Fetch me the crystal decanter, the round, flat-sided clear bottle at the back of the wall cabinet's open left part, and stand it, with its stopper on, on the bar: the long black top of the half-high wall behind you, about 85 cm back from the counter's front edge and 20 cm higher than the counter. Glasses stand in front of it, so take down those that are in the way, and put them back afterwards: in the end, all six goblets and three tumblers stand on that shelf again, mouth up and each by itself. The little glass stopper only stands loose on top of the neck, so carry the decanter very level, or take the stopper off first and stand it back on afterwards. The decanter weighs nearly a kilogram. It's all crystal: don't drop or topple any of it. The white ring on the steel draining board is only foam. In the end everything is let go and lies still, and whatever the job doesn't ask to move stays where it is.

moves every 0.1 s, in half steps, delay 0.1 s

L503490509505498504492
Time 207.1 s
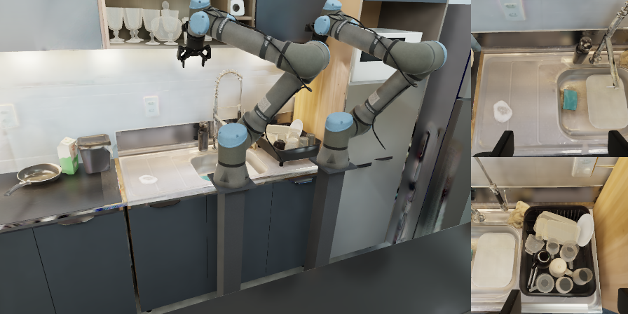C525 R597577707482589543592499539088 L450576648484588545594499535088

L505480518510494507492
L511456539523490513493
L516442551533486515500
L522422570544482520500
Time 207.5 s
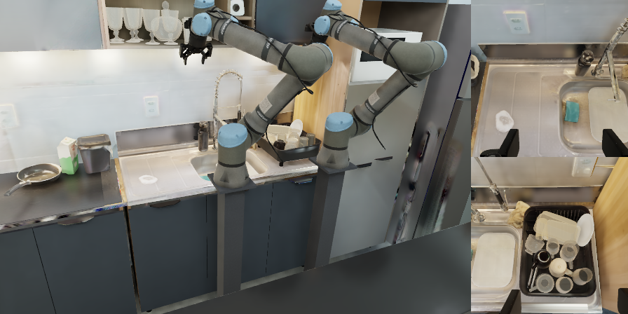C525 R597577707482589543592499539088 L451571653478583552592500539080

L524414577549480524500
L525408581549478526500
L524412577546480527500
L517418579542480526500
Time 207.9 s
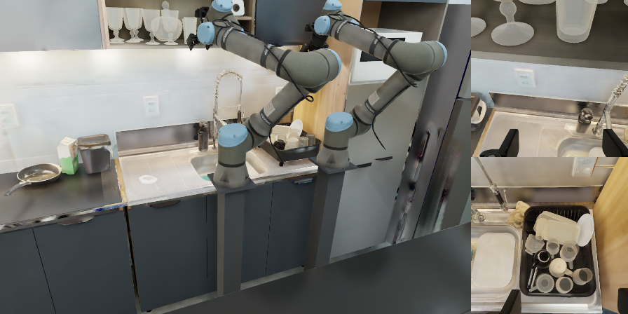C525 R597577707482589543592499539088 L455555666459560569586500551080

L508426582540482525500
L483448587528486517500
L466468590517492512500
L459486571506496506500
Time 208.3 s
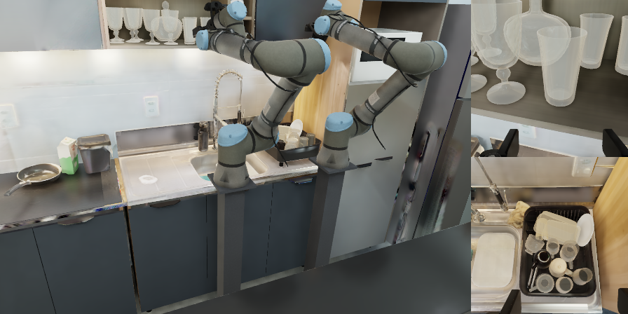C525 R597577707482589543592499539088 L455543681445537575581500559080

L469492551
L483498522
L493498510
hold
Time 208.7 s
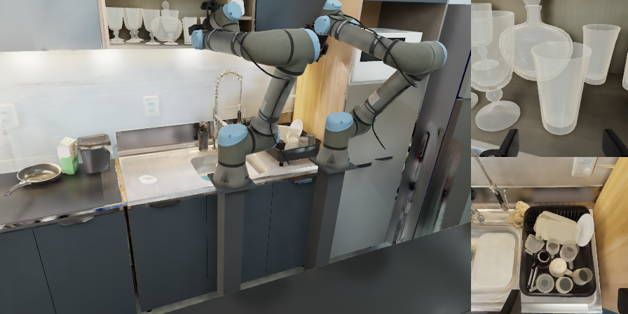C525 R597577707482589543592499539088 L450542690443534575580500560080

hold
L491500516
L482500532
L467500553
L458500562
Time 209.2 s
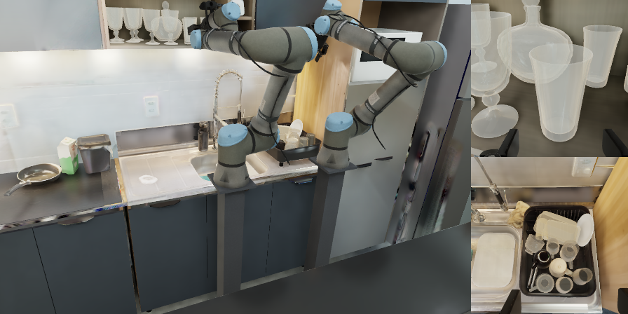C525 R597577707482589543592499539088 L448542693443534575580500560080

L456500562
L460502555
L468500542
L472500537
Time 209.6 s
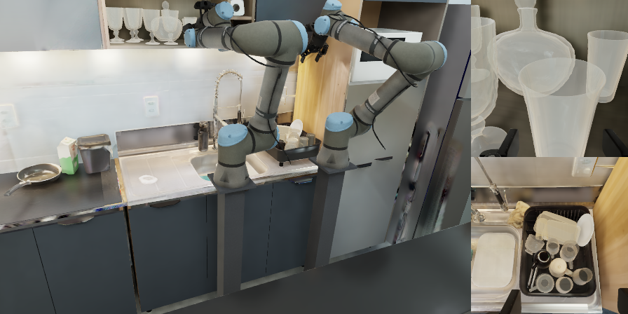C525 R597577707482589543592499539088 L441542703443534575580500560080

L483500522
L493500510
hold
hold
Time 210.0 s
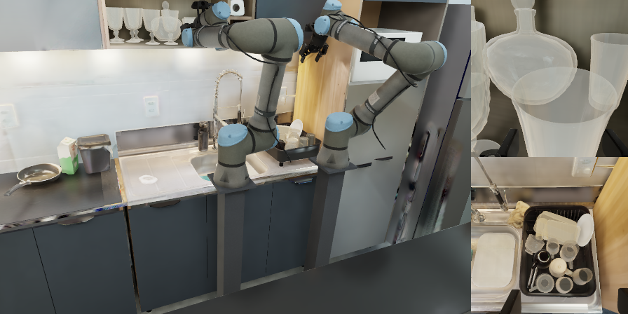C525 R597577707482589543592499539088 L438541707443534575580500560080

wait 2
L500502500500500500460
L500502500500500500460
L500500500500500500460
L500502500501500498460
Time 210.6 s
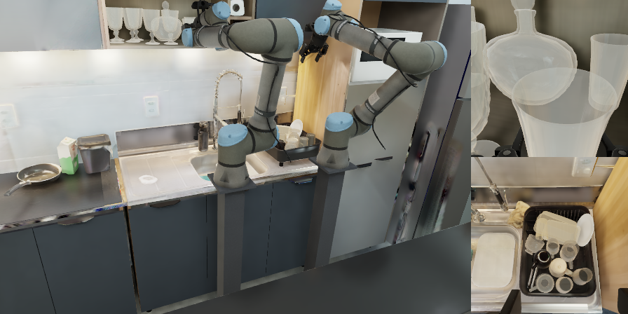C525 R597577707482589543592499539088 L438541707443534575580500560063

L500502500501500498460
L500502500500500500460
hold
hold
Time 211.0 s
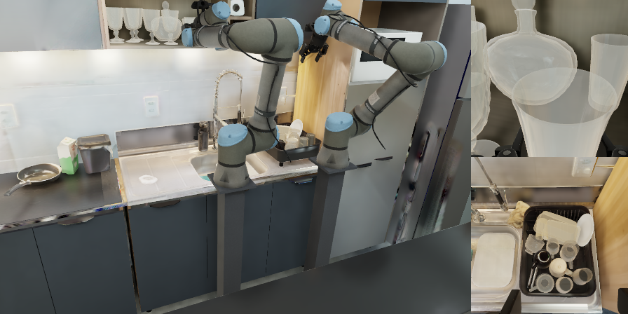C525 R597577707482589543592499539088 L438541707443534575580500560063

hold
hold
L501488496
L502476492
L511474466
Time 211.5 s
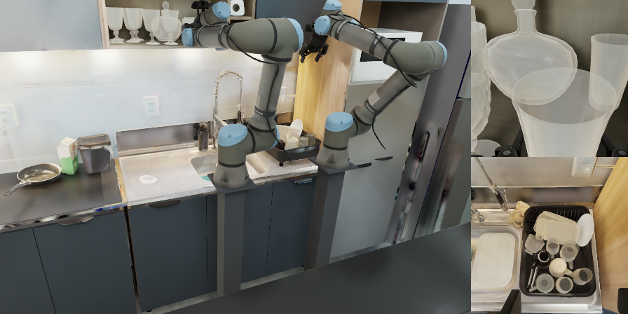C525 R597577707482589543592499539088 L438541707443534575580500560063

L518482441
L528492404
L533496387
L530508375500504500490
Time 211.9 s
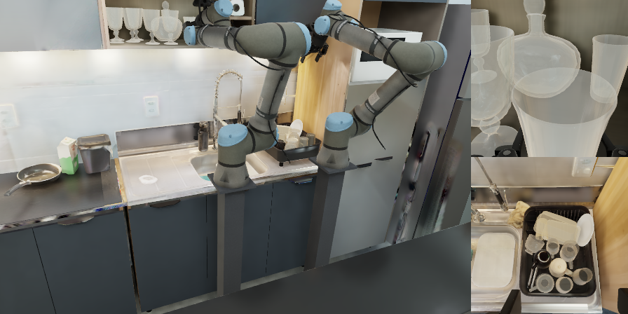C525 R597577707482589543592499539088 L442539695443534575580500560063

L525522378500506500490
L498554405500514500490
L480580431500518500490
L453614462500526500490
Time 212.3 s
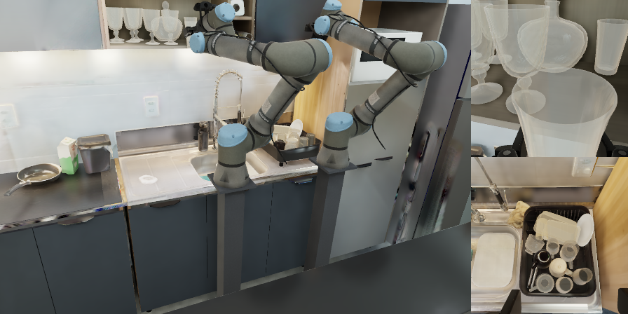C525 R597577707482589543592499539088 L445545676448535578583500556063

L444626476501530503490
L435640488501530503490
L436642491501530503490
L437646493500526500490
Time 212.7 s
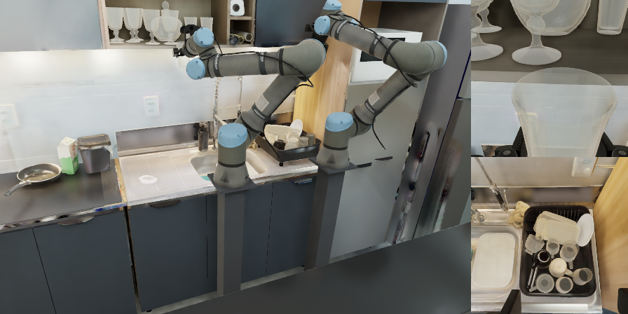C525 R597577707482589543592499539088 L435569671463534586592500540063

L441646494500526500490
L444648497500522500490
L446650498499522502490
L449652501499520502490
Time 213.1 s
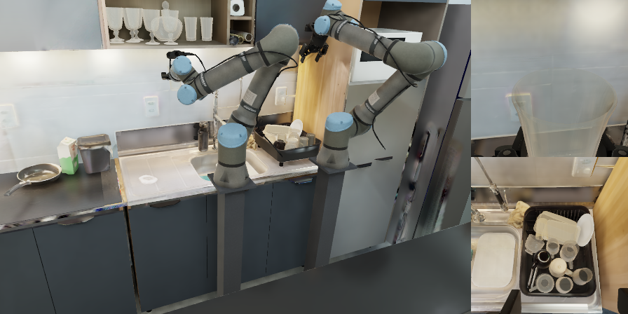C525 R597577707482589543592499539088 L424596671477534591597499525063

L451652504499518502490
L454654507502514501490
L457652510502512501490
L460654513500510500490
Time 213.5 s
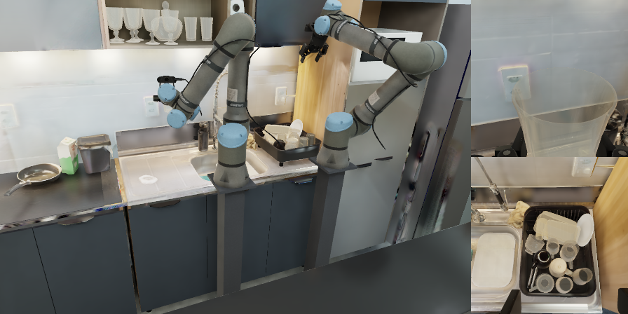C525 R597577707482589543592499539088 L415624671486534593599500514063

L464656516500508500490
L469656520
L472658523
L476656524499498502490
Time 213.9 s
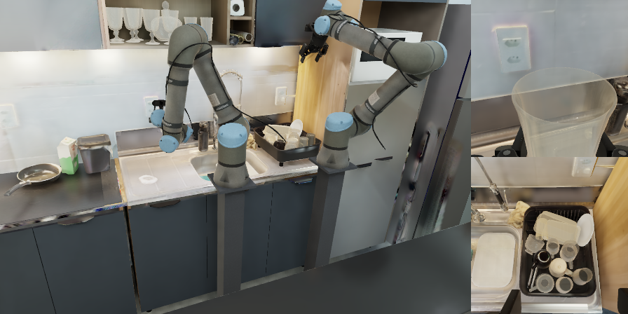C525 R597577707482589543592499539088 L409652674491534594599499510063

L480658523
L486660517
L490662513
L494648506
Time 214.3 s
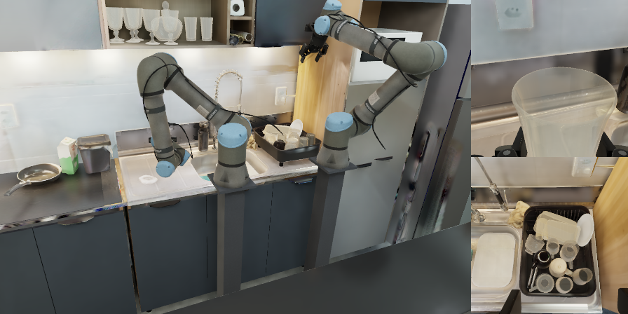C525 R597577707482589543592499539088 L406681678489534593599500511063

L498632506
L499598502
L499574502
L500548500
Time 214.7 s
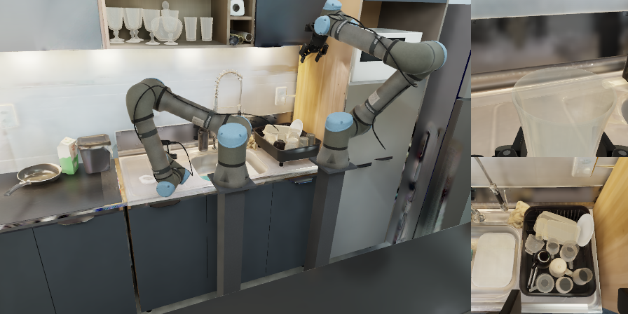C525 R597577707482589543592499539088 L405703679489534593599500511063

L500538500
L500520500
L498508499
hold
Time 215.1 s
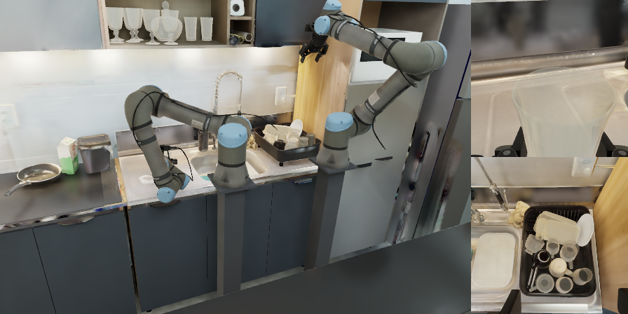C525 R597577707482589543592499539088 L405709679490534593599500511063

hold
L498502499
L498504499
L500506500
L500504500
L500504500
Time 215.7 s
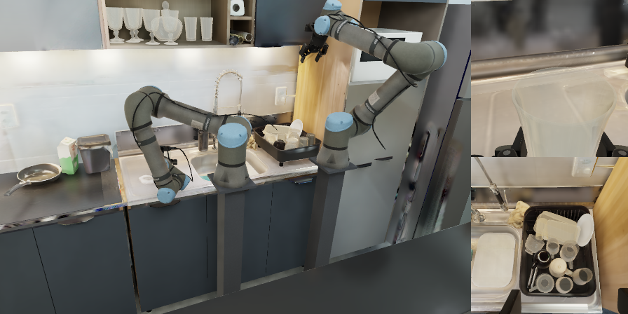C525 R597577707482589543592499539088 L405710679489534593599500511063

L500504500
L500506500
L500506500
L499506502
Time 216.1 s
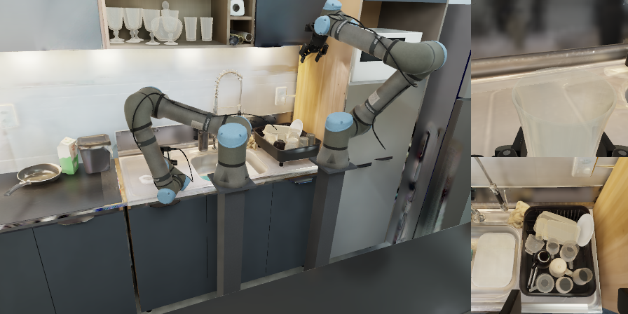C525 R597577707482589543592499539088 L405710679489534593599500511063

L500500500
hold
L501498498
hold
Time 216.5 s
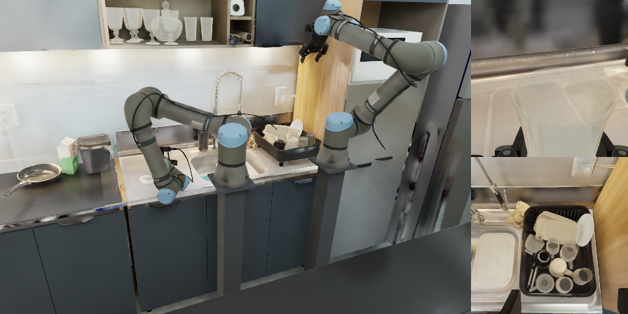C525 R597577707482589543592499539088 L405710679489534593599500511063

hold
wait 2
R484496497501500503500
R469490492503500503500
R434480484509502505500
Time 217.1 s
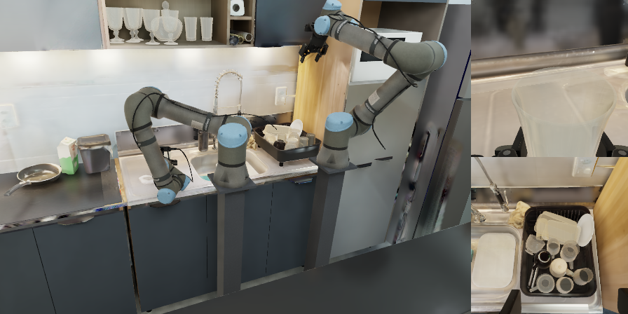C525 R595576707482588543592500539088 L405710679489534593599500511063

R412472479513502506500
R381462471519502508500
R368458467520502508500
R354454463522502509500
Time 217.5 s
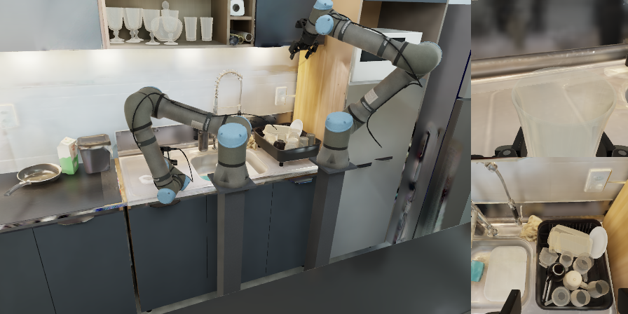C525 R579571703479583551593500538088 L405710679489534593599500511063

R354452465522504509500
R354452465522504509500
R352452464522504509500
R352454464522500509500
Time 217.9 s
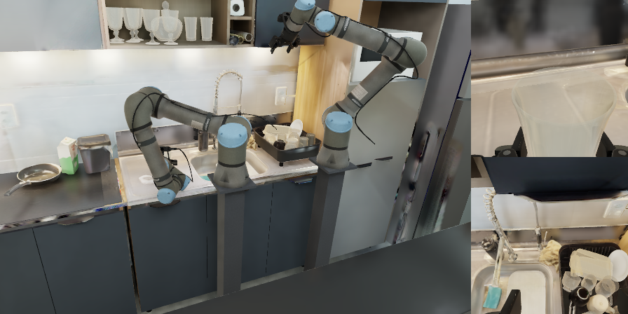C525 R552563697476574563594500535088 L405710679489534593599500511063

R352454464523498507500
R354454465522494509500
R352452464520490508500
R351452466520484510500
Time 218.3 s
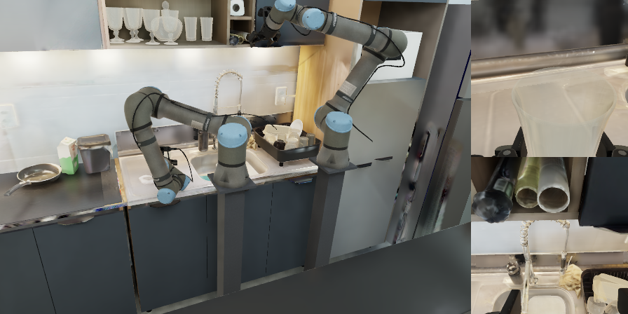C525 R526554690471563572593500537088 L405710679489534593599500511063

R351452466520480508500
R351454466520472510500
R349454466520466510500
R355454469517456512500
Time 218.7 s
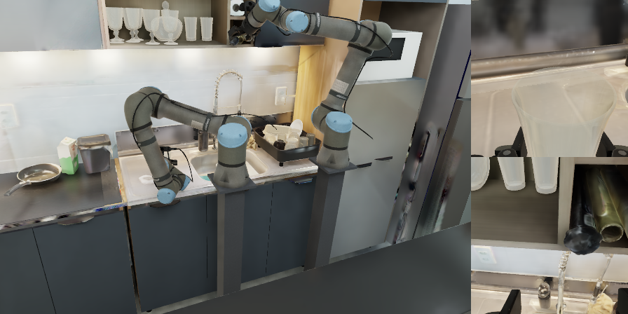C525 R499546684457552574587500550088 L405710679489534593599500511063

R358456471515452511500
R367458475513446510500
R373462477511442512500
R371466489509444511500
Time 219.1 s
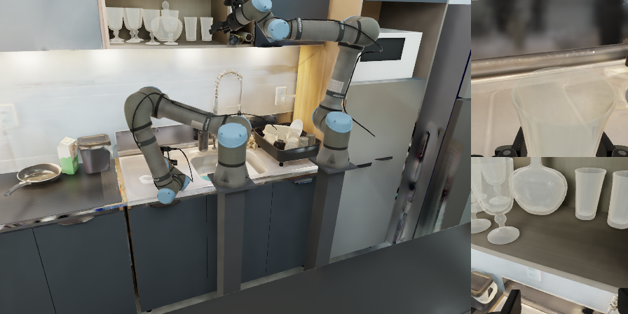C525 R473538679433541561567500574088 L405710679489534593599500511063

R364472500505448510500
R360480519505464506500
R365488531503474505500
R379494540501488503500
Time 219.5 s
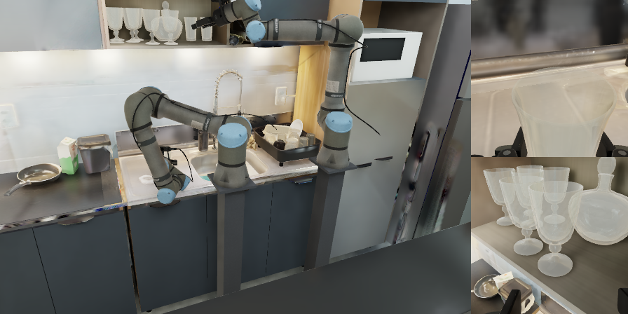C525 R449533680415535540543500590088 L405710679489534593599500511063

R393498540499494502500
R423500531
R444502525
R476500511
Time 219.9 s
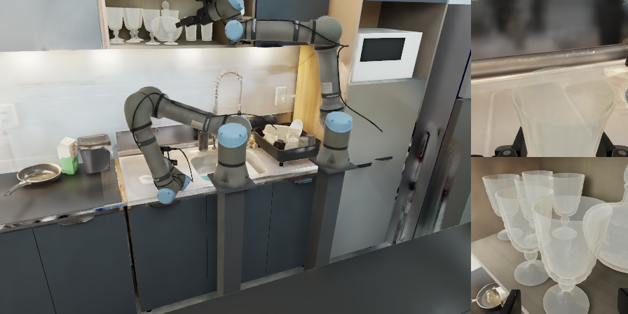C525 R431533686414534537539501592088 L405710679489534593599500511063

R488500505
hold
hold
R491498508
R483496516
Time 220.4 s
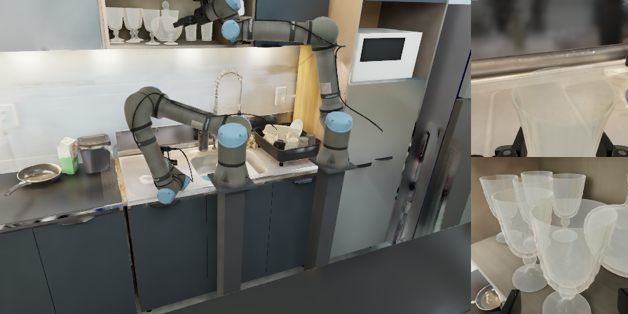C525 R429533688414534537539501592088 L405710679489534593599500511063

R466494523
R457496524
R451500522
R454502521
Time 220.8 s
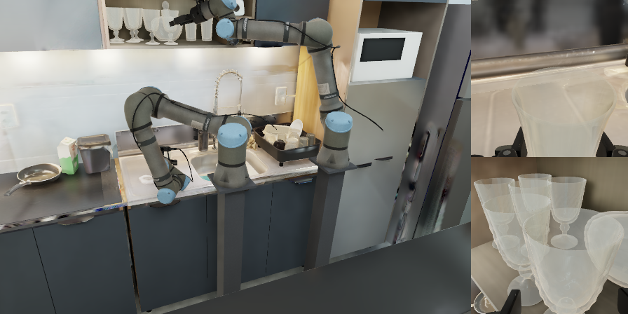C525 R423532691414534537539501592088 L405710679489534593599500511063

R461502517
R466500515
R481502509
R491502503
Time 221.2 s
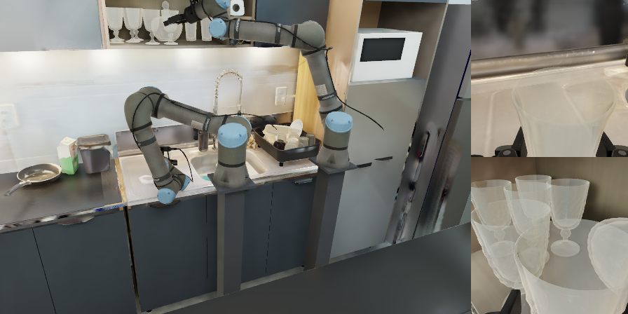C525 R416532694414534537539501592088 L405710679489534593599500511063

hold
hold
hold
R500500500501500498460 L499500502502500501519
R500500500501500498460 L499500502502500501519
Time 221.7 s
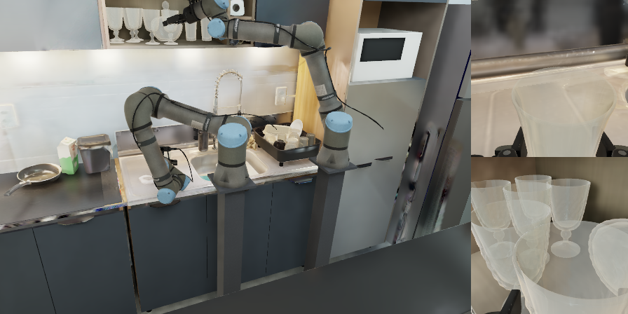C525 R416532694414534537539501592087 L405710679489534593599500511063

R500500500500500500460 L502500501500500500519
R500500500501500503460 L503502499500500500514
R500500500500500500460
R500500500501500498460
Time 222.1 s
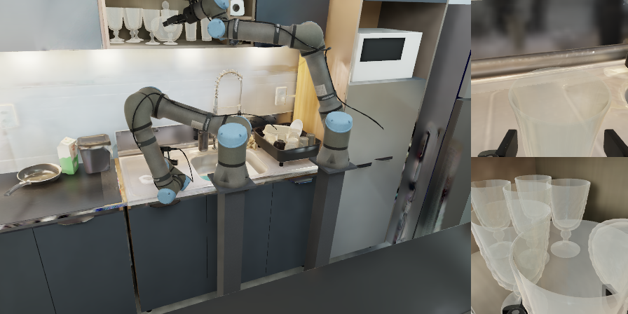C525 R416532694413534537539501592064 L405710679489534594599501511082

R500500500501500498460
hold
hold
hold
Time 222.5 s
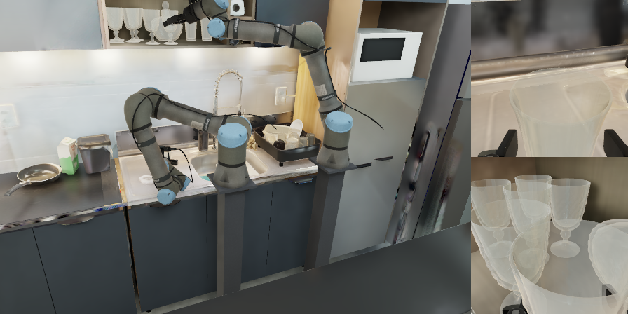C525 R416532694414534537539500592064 L405710679489533594599501511082

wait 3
R503488499
R505474497
R529474482 L503492484
R550480467 L504486468
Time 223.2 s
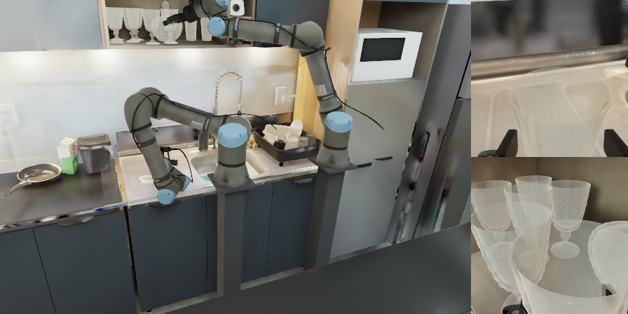C525 R416530694414535537539500592064 L405710678489533594599501511082

R584492446 L507470437
R598492434 L506458420
R620494424499502502490 L506426426
R629492423499504502490 L502404446
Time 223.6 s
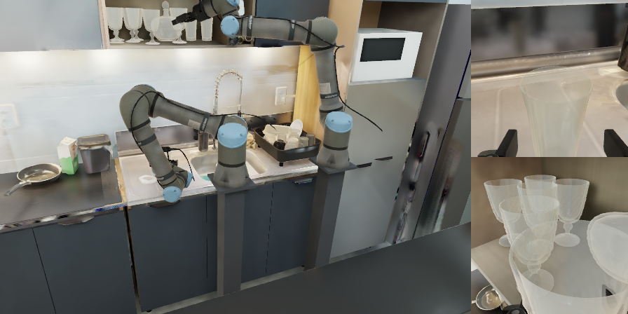C525 R430529684414535537539500592064 L407705667489534594599500511082

R643498446499520502490 L501370477
R651496467499534502490 L499352489
R651500501500552500490 L501336503
R647500520500558500490 L505336504
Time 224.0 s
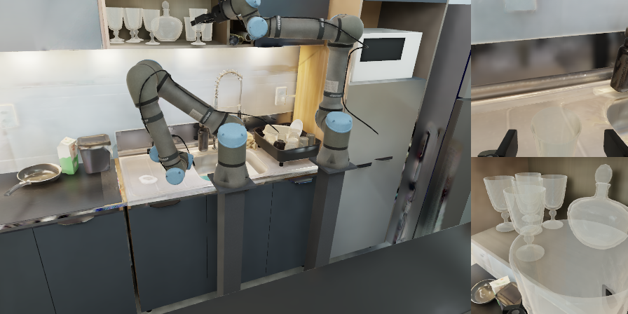C525 R456529675420535549552500585064 L407682662489533594599500511082

R648502538500558500490 L508336507500502500500
R653502541499556502490 L512336508
R656502544499550502490 L517338512500504500500
R653498546501546503490 L521338513
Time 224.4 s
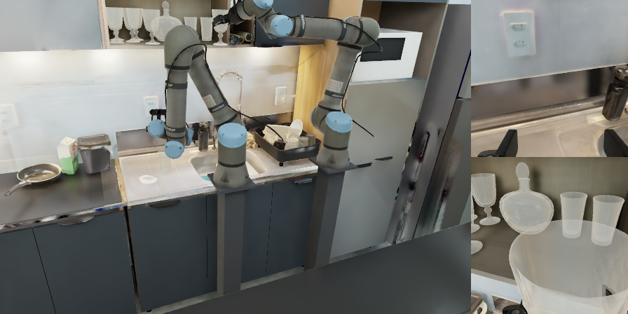C525 R482530681442535574579500562064 L409652663490533594599500511082

R652500549502538501490 L529340515499500502500
R652500549500534500490 L533338515499496502500
R652500551500528500490 L538340514501492503500
R651498553499524502490 L540340514502488501500
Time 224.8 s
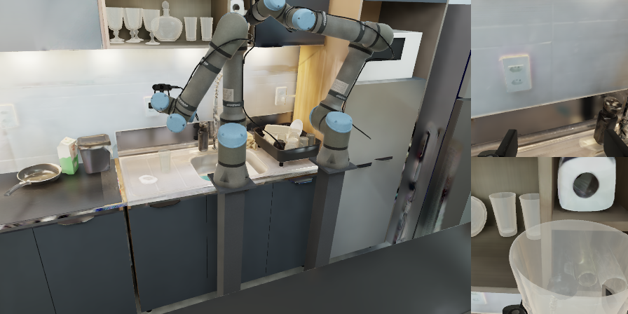C525 R510530690462534586591500541064 L414624666489533594599500511082

R648498556499518502490 L544342514504486501500
R648498556499514502490 L546342514502484501500
R629498551500508500490 L548344513504482501500
R612500545 L550344514502480501500
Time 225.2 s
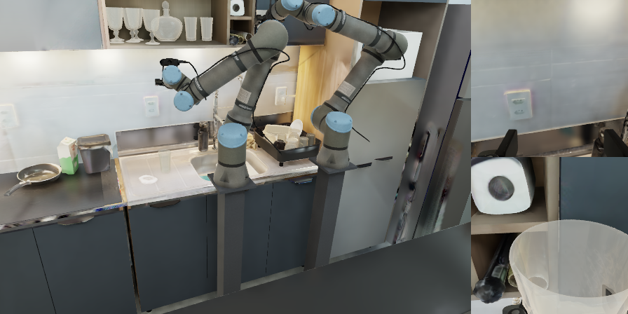C525 R536529699471534589595500531064 L421595668481532593598500520082

R578500533 L553346512504478501500
R557500524 L553344512503476503500
R526500510 L555346513503474503500
R513500506 L557344513503474503500
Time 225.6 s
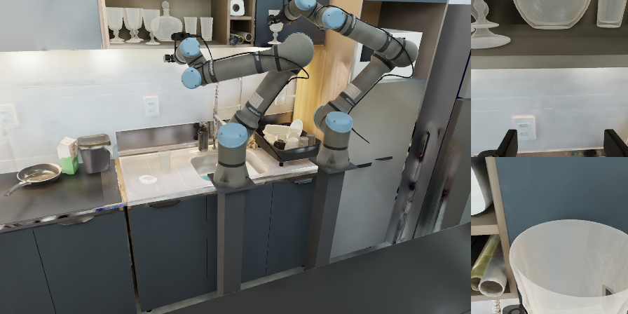C525 R550529705472534590595500530064 L430568670467530590594500534082

L559346512504474501500
L559346512506474502500
L544354526504474501500
L531362541503476503500
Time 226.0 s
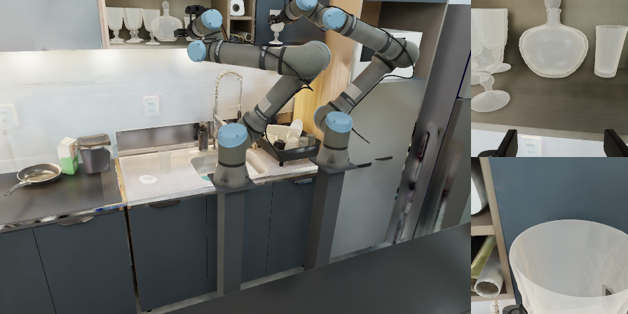C525 R550529705472534590595500530064 L440540673452527584587500550082

L495396570502482501500
L471420587501486503500
L440460605502492501500
L431476608
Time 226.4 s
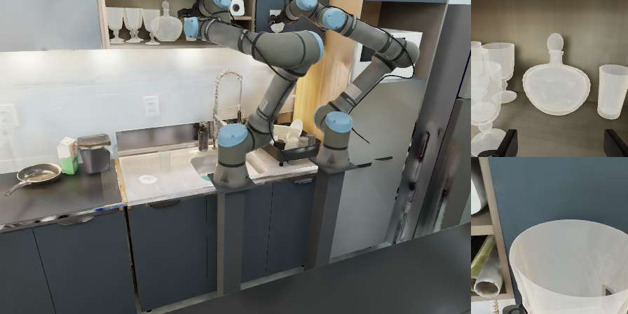C525 R550529705472534590595500530064 L439522685443526578581500559082

L422496608
L422496608
L427498601
L430496596
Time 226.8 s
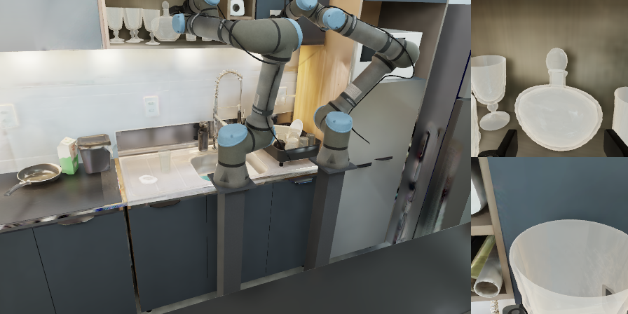C525 R550529705472534590595500530064 L425521705442525577580500560082

L449498570
L463498551
L485498522
L495496509
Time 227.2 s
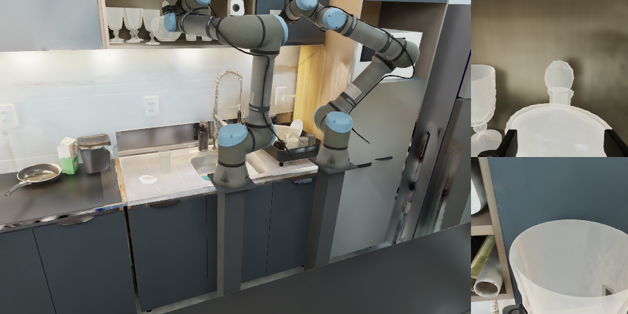C525 R550529705472534590595500530064 L415521717442525577580500560082

L503496499
L504496499
L503498499
L503498499
L503498499
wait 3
L492500512500500500474
L485500522500500500474
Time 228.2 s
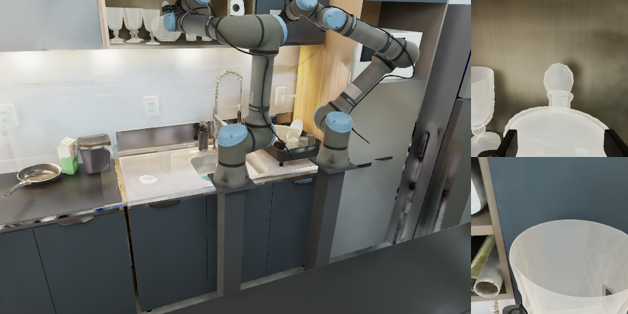C525 R550529705472534590595500530064 L415520718442525577580500560082

L475500534500500500475
L472500537500500500491
L468500542
L468500542
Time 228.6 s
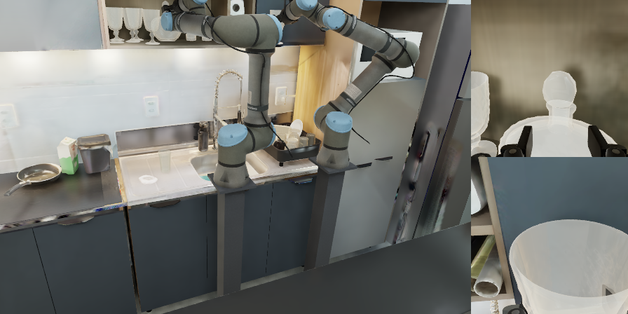C525 R550529705472534590595500530064 L411520723442525578580500560056

L472502537
L477502533
L488502519
L493502508
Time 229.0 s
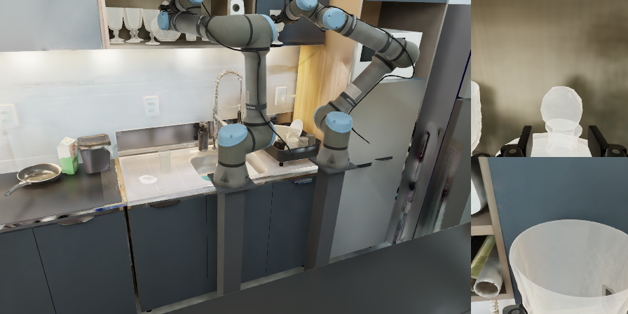C525 R550529705472534590595500530064 L407520729442525578580500560056

hold
hold
L500502500498500499460
L500502500498500499460
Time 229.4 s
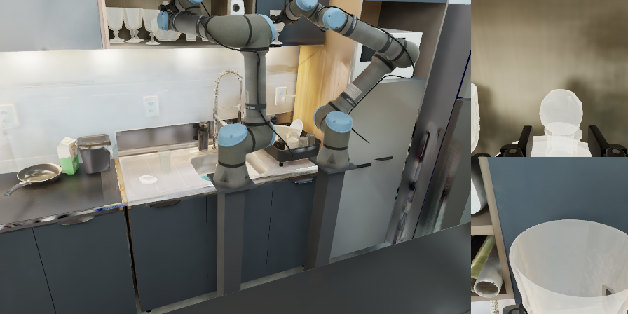C525 R550529705472534590595500530064 L406520730442525578580500560055

L500502500500500500460
L500498500502500501462
L500498500500500500470
L500498500500500500470
